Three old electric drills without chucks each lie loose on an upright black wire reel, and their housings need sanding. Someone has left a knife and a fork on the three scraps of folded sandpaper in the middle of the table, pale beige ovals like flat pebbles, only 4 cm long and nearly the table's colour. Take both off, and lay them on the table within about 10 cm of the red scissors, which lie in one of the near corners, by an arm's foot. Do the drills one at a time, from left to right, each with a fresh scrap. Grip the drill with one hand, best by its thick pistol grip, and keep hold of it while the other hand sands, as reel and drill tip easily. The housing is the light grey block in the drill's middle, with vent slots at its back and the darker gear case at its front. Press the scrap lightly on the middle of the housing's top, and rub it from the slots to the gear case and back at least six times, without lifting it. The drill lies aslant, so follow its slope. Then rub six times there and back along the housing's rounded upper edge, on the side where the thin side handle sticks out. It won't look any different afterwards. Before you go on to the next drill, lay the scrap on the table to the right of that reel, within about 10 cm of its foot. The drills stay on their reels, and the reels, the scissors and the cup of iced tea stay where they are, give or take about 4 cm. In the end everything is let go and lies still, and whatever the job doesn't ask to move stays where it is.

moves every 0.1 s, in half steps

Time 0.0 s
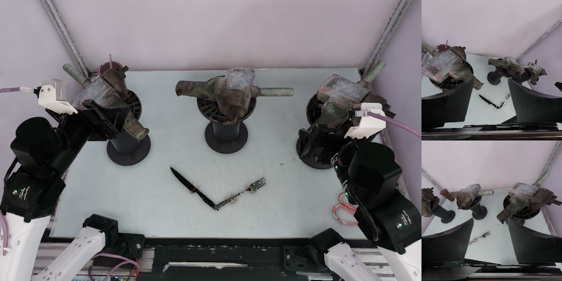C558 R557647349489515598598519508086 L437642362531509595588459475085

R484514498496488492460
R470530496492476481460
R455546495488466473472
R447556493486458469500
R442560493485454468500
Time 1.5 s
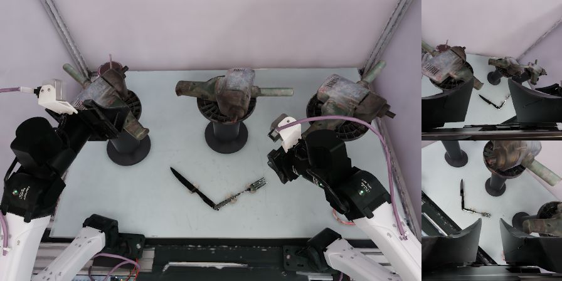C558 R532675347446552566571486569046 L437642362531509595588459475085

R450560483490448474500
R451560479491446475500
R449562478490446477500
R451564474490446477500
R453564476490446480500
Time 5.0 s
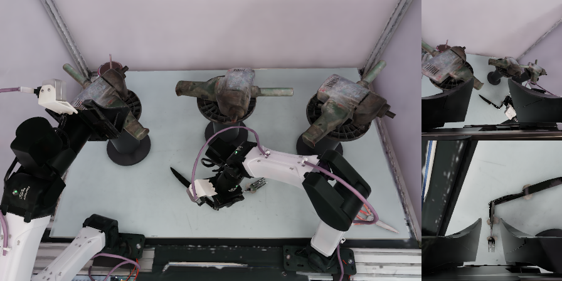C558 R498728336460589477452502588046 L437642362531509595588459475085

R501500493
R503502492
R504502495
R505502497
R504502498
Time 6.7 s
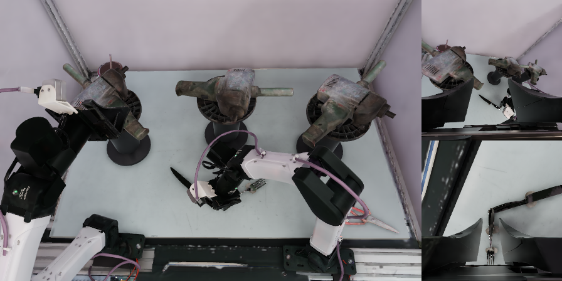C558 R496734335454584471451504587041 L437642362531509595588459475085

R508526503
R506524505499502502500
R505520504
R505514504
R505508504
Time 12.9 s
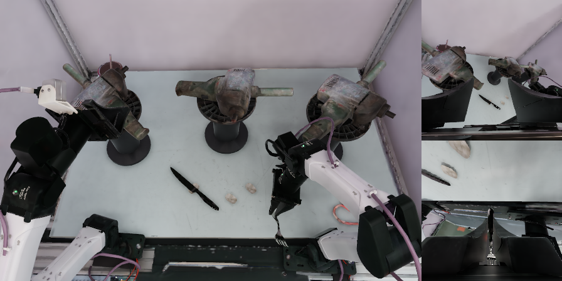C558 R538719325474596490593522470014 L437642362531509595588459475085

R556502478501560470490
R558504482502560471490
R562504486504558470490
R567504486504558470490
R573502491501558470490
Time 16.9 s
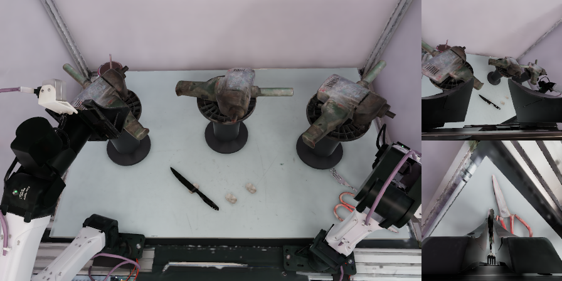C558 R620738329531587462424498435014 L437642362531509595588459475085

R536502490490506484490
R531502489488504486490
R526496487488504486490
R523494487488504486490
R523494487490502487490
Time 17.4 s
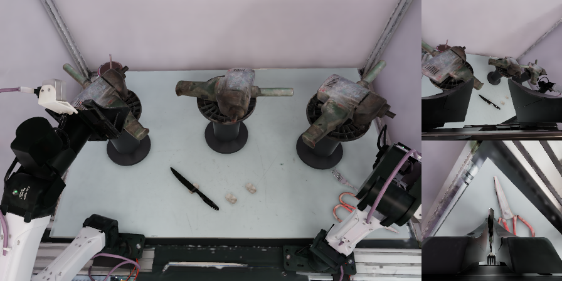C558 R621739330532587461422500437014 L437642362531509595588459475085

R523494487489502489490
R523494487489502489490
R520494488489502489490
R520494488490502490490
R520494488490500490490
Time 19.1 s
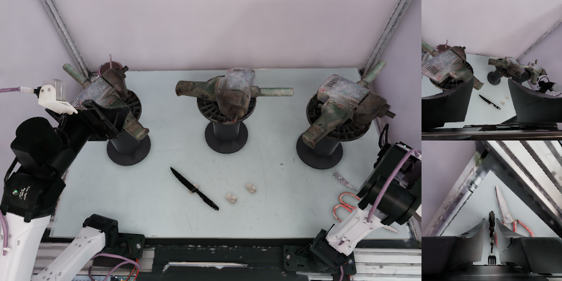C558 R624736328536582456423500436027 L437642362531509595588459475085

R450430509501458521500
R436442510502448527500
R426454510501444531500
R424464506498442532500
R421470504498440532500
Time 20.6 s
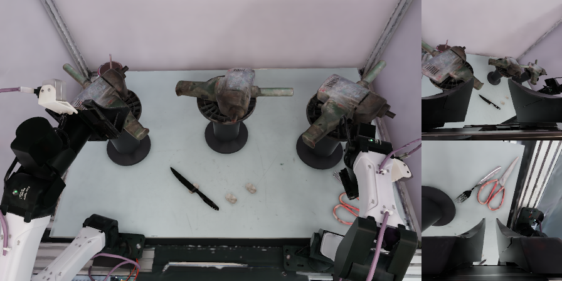C558 R595712334543590497507494400027 L437642362531509595588459475085

R410468485496444505500
R414464486499446502500
R421460491503448500500
R425454495504450498500
R431456497506452499500
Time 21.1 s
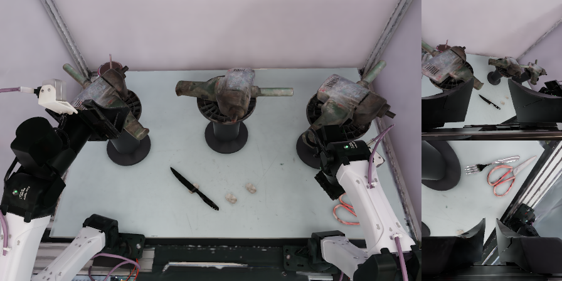C558 R577705334541590516547495412027 L437642362531509595588459475085

R434460499503452500500
R437468499502452501500
R438470502499452502500
R438476502496450502500
R436480503493448502500
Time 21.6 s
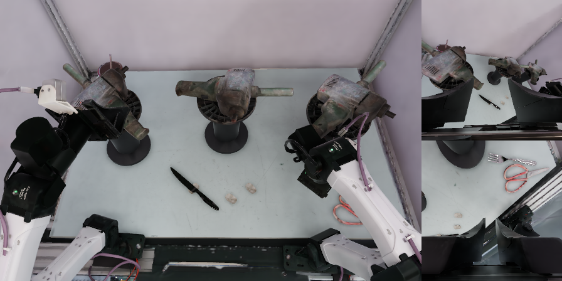C558 R565699336534589530571496430027 L437642362531509595588459475085

R433488504488446503500
R432492502485444503500
R425496502483444505500
R420498501482442506500
R415504502478442508500
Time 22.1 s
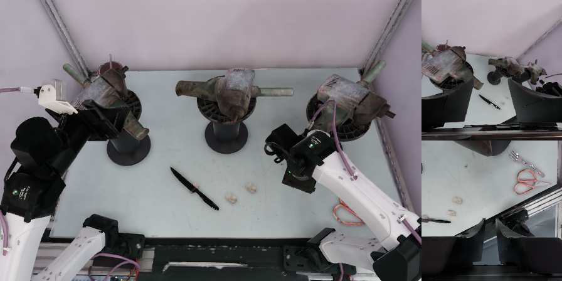C558 R554699337527591531589489456027 L437642362531509595588459475085

R411510503478444508500
R405520504475444509500
R400526500474444507500
R398532501473446509500
R398534501471448508500
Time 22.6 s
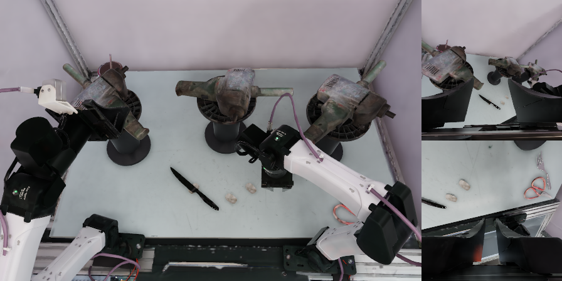C558 R539704339521595523597481487027 L437642362531509595588459475085

R398538501473450509500
R396538502474450510500
R396538502477448513500
R397534505478448515500
R395532507479446517500
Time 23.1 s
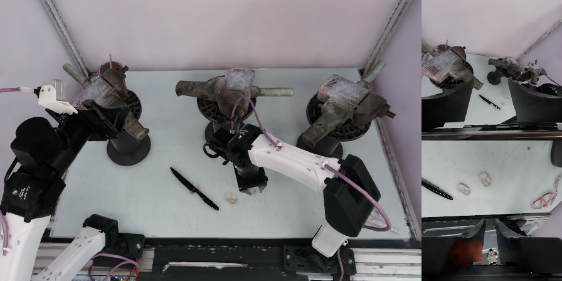C558 R523713341517597515597480516027 L437642362531509595588459475085

R393532507481444518500
R394532505482442519500
R394532503484440520500
R392530504485440522500
R392530504487440523500
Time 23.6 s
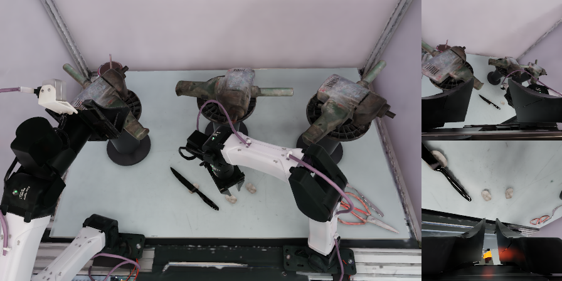C558 R506720344509599510588487546027 L437642362531509595588459475085

R416518500488454521500
R426518497490458520500
R431514497492462519500
R427516496492462519500
R437514493492468517500
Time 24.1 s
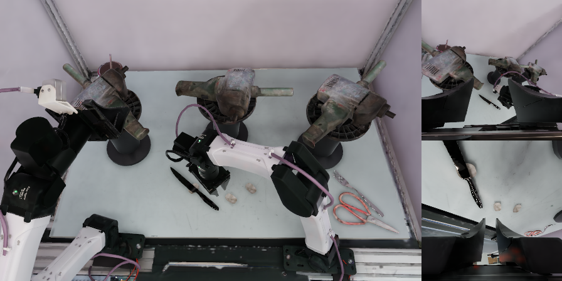C558 R496724345502600509577493563027 L437642362531509595588459475085

R446514491492472517500
R453514491493476515500
R455514490493478515500
R455514490493480512500
R456514488493482512500
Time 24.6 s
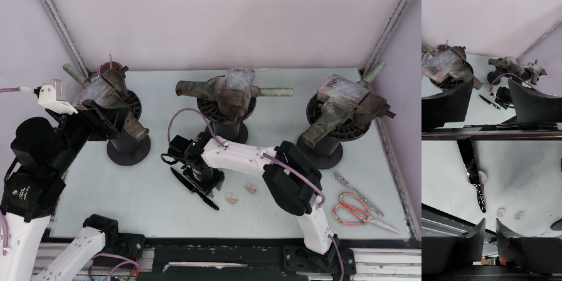C558 R492728346500600508572495570027 L437642362531509595588459475085

R457510489494484513500
R457510489494484513500
R460508489494484513500
R466506488493486512500
R469502488493488512500
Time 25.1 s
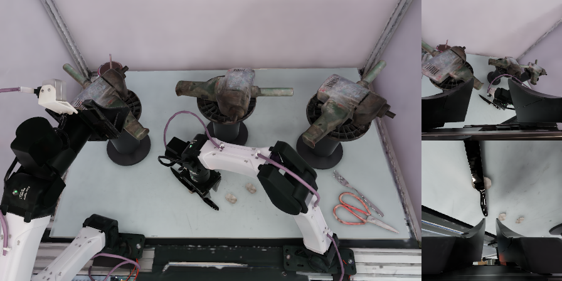C558 R490730346498600507569496572027 L437642362531509595588459475085

R471498488493490512500
R471498488494490511500
R473498489494490511500
R476498489495492509500
R485498490495494506500
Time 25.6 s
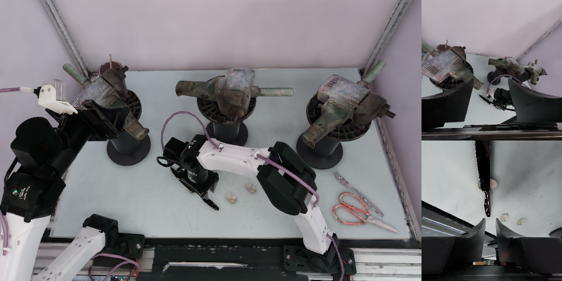C558 R487730344495600505566499575027 L437642362531509595588459475085

R491500495
R497500500
hold
hold
hold
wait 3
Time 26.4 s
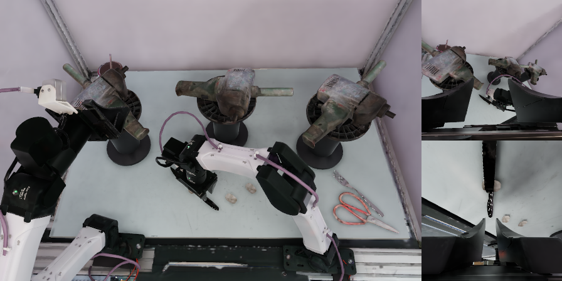C558 R486730344493600504565501576027 L437642362531509595588459475085

R498514503502502501513
R492526504502502501513
R490536503502502501509
R496534499
R501532496
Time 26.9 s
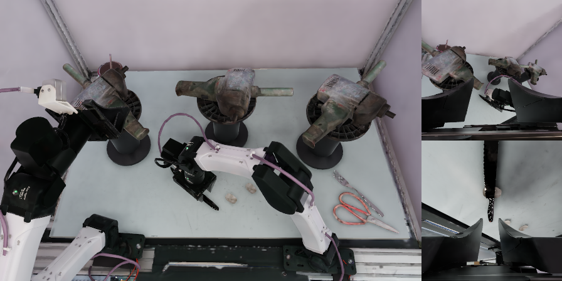C558 R484733345492600505565502576039 L437642362531509595588459475085

R506530492
R510532490
R513536490497502495500
R513536490497502495500
R511534489497502495500
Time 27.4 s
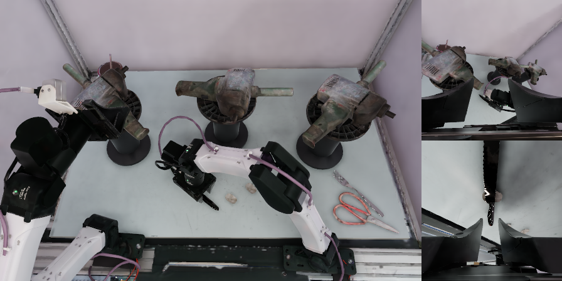C558 R484736346491599505565502576039 L437642362531509595588459475085

R513530487497500495500
R513522487
R511518489
R514516488
R514516488
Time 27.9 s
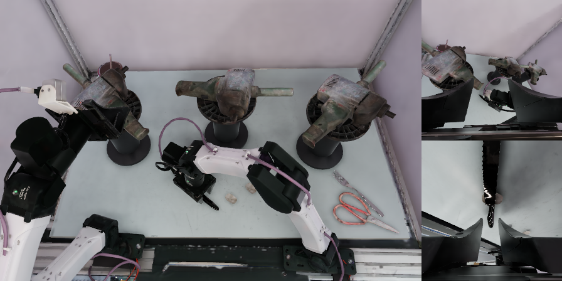C558 R484737346491599505565502576039 L437642362531509595588459475085

R514516488497502495500
R511512489
R505506494
R502502494
R501502496
hold
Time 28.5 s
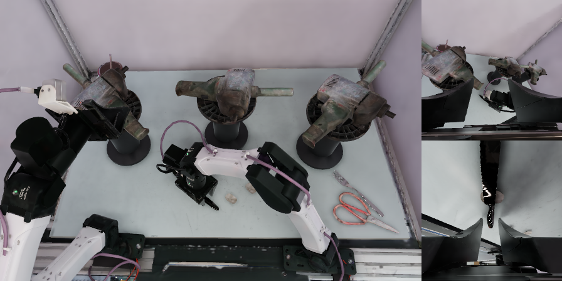C558 R485739344493600504565501576039 L437642362531509595588459475085

hold
hold
hold
R500500500500500500461
R500500500500500500461
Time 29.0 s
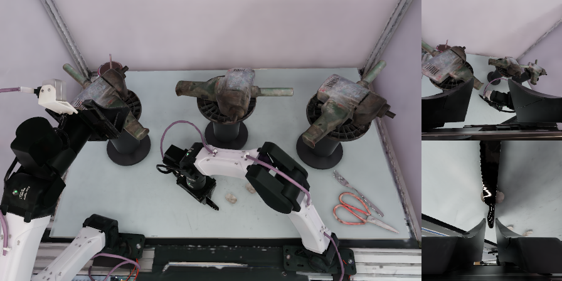C558 R485739344494600504566501575020 L437642362531509595588459475085

R500500500500500500476
R500500500500500500486
hold
hold
hold
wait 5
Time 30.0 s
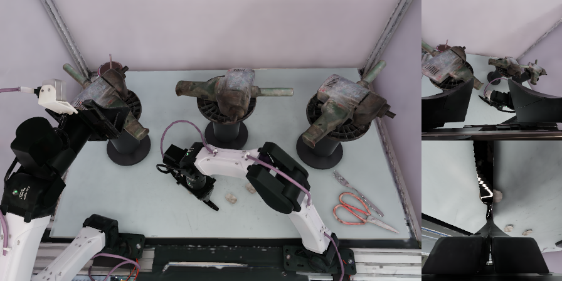C558 R485739344494600504566501575000 L437642362531509595588459475085

R500502500500498500536
R500500500500498500536
R502500494500498500530
R506498489
R506498489
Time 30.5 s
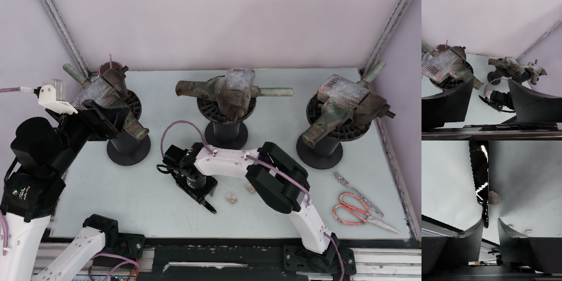C558 R486739344494600505566500575036 L437642362531509595588459475085

R506504489
R506510489
R506510489
R506510489
R506510489
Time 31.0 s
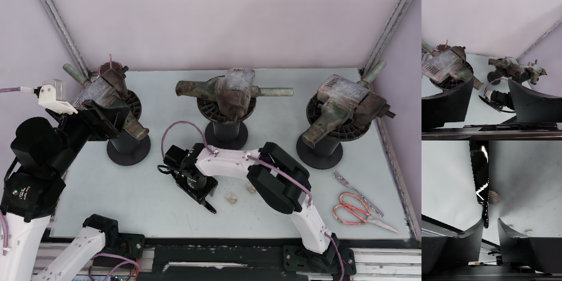C558 R486739344493600505566501575036 L437642362531509595588459475085

R506510489
R506510489
R506510489
R506510489
R506510489
R506510489
R506510489498500499464
R506510489498500499464
R511510496501500496478
R516510502502502494491
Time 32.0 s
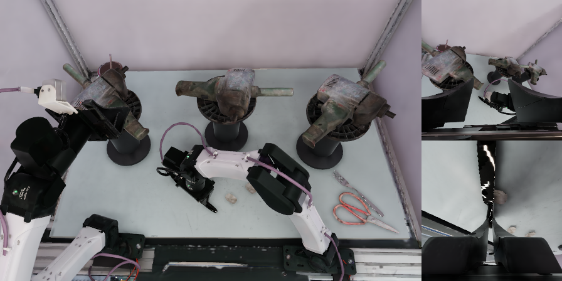C558 R484739342491600503565503576011 L437642362531509595588459475085

R518510504502502494491
R518510504502502494491
R518510504502502494491
R518510504502502494491
R518510504502502494491
R518510504502502494491
R518510504502502494491
R518510504502500494491
R518510504502500494491
R518510504502500494491
R518498504502502494514
R518484504502502494500
R516484502502502494500
R512484501500500497489
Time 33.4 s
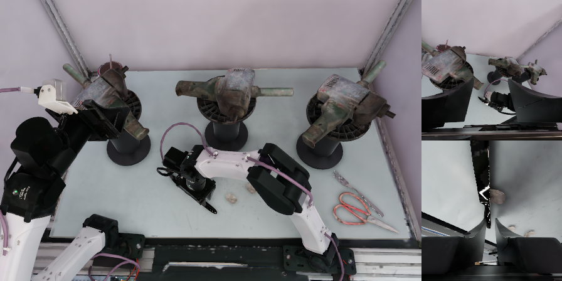C558 R485739343492600504565502576022 L437642362531509595588459475085

R509484502500500497488
R510486503500500497491
R511486506
R511484506
R511486506
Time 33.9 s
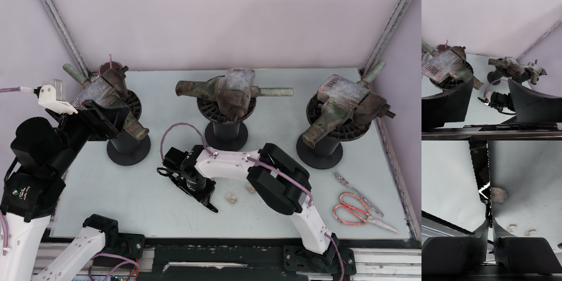C558 R485739342493600503565502576012 L437642362531509595588459475085

R505486507
R498486506
R495486506
R492486507
R491488508503500505500
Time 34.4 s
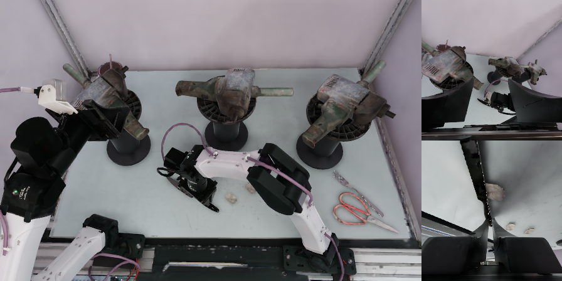C558 R487739342495600503565501576012 L437642362531509595588459475085

R491488508503500505500
R491490505
R493490505
R493492505
R495492503
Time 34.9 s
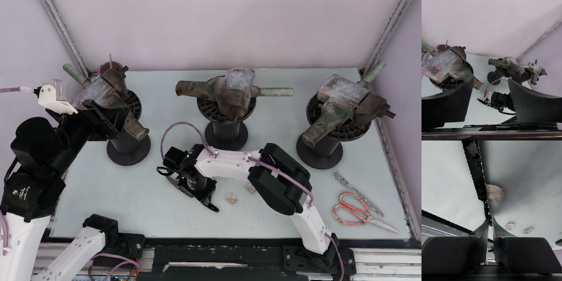C558 R486738342494600504565501576012 L437642362531509595588459475085

R495496503
R496500502
R496502502
hold
R498502499500500500529
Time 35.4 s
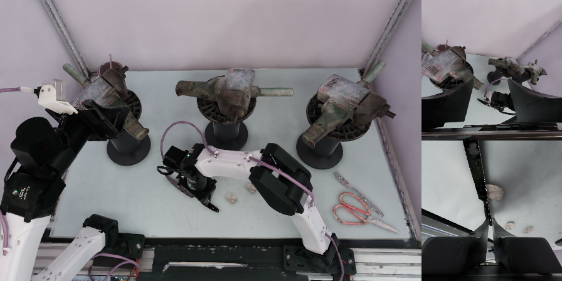C558 R486738342494600504565501576016 L437642362531509595588459475085

R497502498500500500529
R497502498500500500520
R497502498
R498508496
R498514496
R500520497
